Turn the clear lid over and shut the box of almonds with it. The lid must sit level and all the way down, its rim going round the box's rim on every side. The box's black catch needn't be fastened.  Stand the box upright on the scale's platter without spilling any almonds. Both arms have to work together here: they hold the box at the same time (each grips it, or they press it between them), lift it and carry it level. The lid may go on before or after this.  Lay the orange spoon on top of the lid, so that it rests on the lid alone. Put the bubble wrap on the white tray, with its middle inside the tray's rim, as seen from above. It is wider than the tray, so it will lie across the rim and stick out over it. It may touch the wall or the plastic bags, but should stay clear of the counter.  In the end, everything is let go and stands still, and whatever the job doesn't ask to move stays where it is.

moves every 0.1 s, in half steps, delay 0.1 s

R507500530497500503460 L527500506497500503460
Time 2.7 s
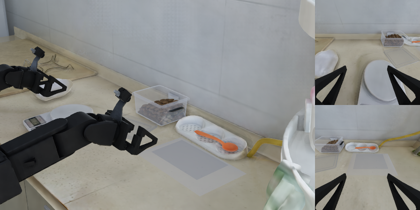C524 R490631499574538555560498420099e403627420 L417630591573538557562499422099e318627526

R513500562496500506460 L551498510496500506460
R514494586499498507460 L571492517498500505460
R507500595498496510469 L576494508495502504470
R509508588494496511485 L571504508493502508486
R510508585494498511495 L569504508495502509500
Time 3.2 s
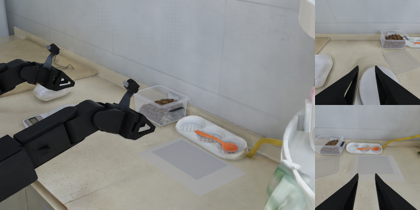C524 R494631513572545553560498420034e409627431 L429630595570546555562499422035e329627532

R509504588495498509500 L574500509496502506500
R506506592496496511500e545488567 L573502507494502507500
R507508589496496511500e550484563 L570504506493502510500
R509504588493496510500 L571502508495500509500
R507508589494496511500 L572502509494500507500
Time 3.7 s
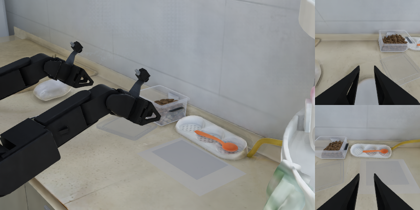C524 R498631528569552550560498420034e419625445 L443630598567552553562499422035e344625538

R504504592495496509500 L572504505493502508500e562476540
R506506587493496510500e549470566 L571502508495502509500e560472546
R506508587491496510500e554464561 L571502508496504511500
R506506587491494510500 L565504513495502509500
R509508584493498510500 L569504508494502507500
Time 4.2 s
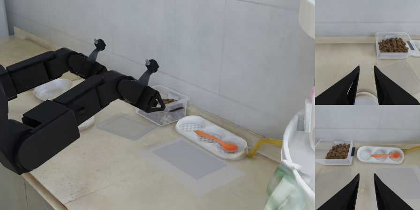C524 R502631546565559548560499420034e429619460 L459630601563560550563499422035e359619546

R501510590494496511500 L572506500493502510500
R498510584491496510500e542450564 L567504503493502510500e561458534
R498506555494498507500e539462537 L545502502498502505500e537468529
R500504544493496503500 L534504502498502505500
R504506538495498504500 L528510505496500506500
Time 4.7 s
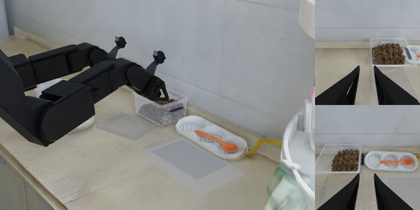C524 R504631562560565546561500421034e438610473 L472630602560565546562499422035e372611553

R500512539494498507500 L532502508
R494500544498496505500 L533494501499502503500
R493498538e522470525 L528498494e521478517
R494504527e524472515 L522502495e517480519
R501502522493496499500 L517498503502502504500
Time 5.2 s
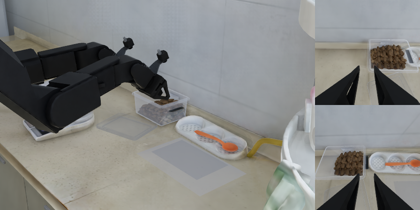C524 R504632569557568546561502421034e442604479 L478632603558568544562498422035e378607556

R508502514 L514498507
R507500516 L516496506
R500500520499500503500 L513498505499500503500
R498502514 L508500503
R491498515e510486509 L507496501
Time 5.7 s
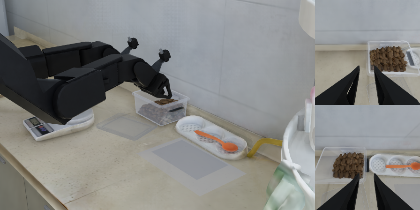C524 R507633571557569544561499421034e445600481 L480632605556570544562500422035e380604558

R490498513e507490506 L507496497
R498494510496496495500 L505498496
R505494502 L505496496
R503496503 L505494498
L505494498
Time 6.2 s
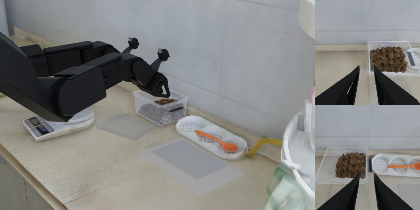C524 R505632573557570544561500421034e445599482 L481632605556570544562500422035e381603558

L503496497
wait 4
L499504498
L499504498
R511514510 L511522504
R522526519 L522534510
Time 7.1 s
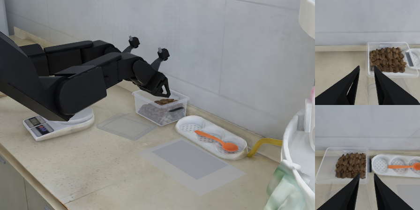C524 R507633574558568545562499421034e446597484 L482632605557569545562499422035e382602558

R518530516 L517538510
R506532513499500507500 L512528512
R501534508501500506500 L510526513
R503532503 L508526512
R500524504 L504518509
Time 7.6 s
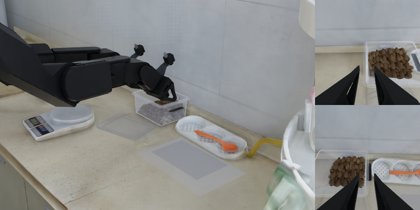C524 R511638576558569544562498422034e449591488 L486639606557569545562500421035e386598559

R498518505e508478514 L503514507
R495516509e508476514 L504512509
R503514503 L503512507e509480516
R504518498 L503512507e509480516
R497520503 L497510519506500504500
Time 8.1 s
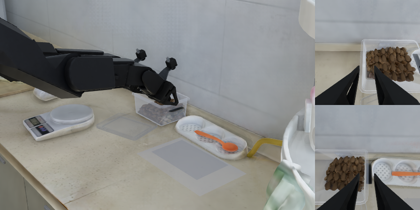C524 R512641577557569544562499421034e451587490 L488643605558570542562497421035e388596560

R490514507 L495506518
R490506507 L492500517
R491502504 L492500517
R491502504 L494498516
R494500505 L494498516
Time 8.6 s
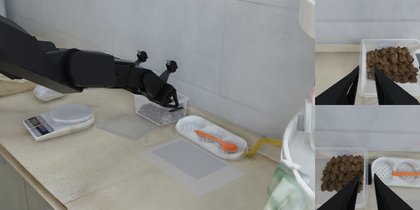C524 R512643577557570544562498422034e451585492 L488644606557570543562498421035e389594560

R494498507 L492500517
R494500505 L494500511
R494500505 L498498505
R495498504 L498498505
R499498503 L498498505
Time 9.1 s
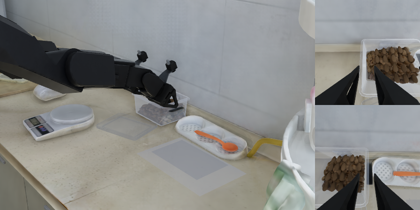C524 R512643577557570544562499422034e451585492 L488644606557570543562498421035e389594561

L498498505
L498498505
L498498505
L498498505
L498500505
L497500503
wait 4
R500500500500500500494 L500502500500500500494
R500498500500500500494 L499502498500500500494
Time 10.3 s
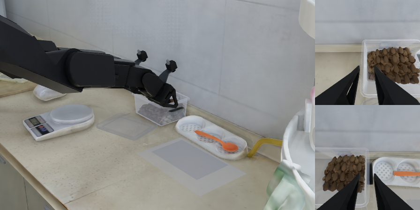C524 R512643578557570544562499422033e451585492 L488644607557570544562499422034e389594561

R500500500500500500488 L499502498500500500488
R500500500500500500488 L499502498500500500488
R499502498498500501488 L497504499500500500488
R499502498498500501489 L500502500500500500490
R500502500500500500491 L500502500500500500492
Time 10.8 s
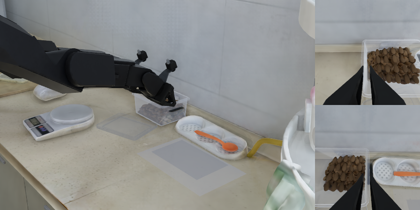C524 R512643578556570544562500422009e451585492 L488643607556570544562499422009e389594561

R500502500500500500494 L499502498500500500495
L501500497
hold
L500504496
R498502501500500500504 L501502497500500500504
hold
R498490501 L503488497
R497478499 L503476497
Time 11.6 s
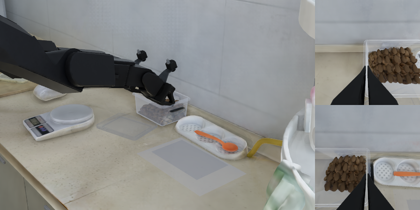C524 R512643578556570544562500421003e451585492 L488643607556570544562499422003e389594561

R500448500 L501450497
R505422502502498495500 L503426497
R506408508506496489500 L504414500506502493500
R506410508506496489500 L504414500507502492500
R493430503504496489500 L491432495506502493500
